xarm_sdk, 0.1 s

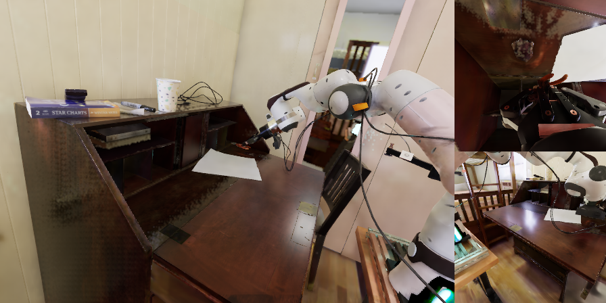R 679 -543 67, 74 7 -67, -10 100 0, 10. Camera 347 590 417, 33 -88 -33, -91 -40 15
arm.set_servo_cartesian([678.8, -543.4, 67.0, 179.8, 48.0, -174.5])
arm.set_gripper_position(99)

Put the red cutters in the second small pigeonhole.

arm.set_servo_cartesian([668.8, -528.1, 72.5, 180.0, 47.4, -173.9])
arm.set_gripper_position(0)
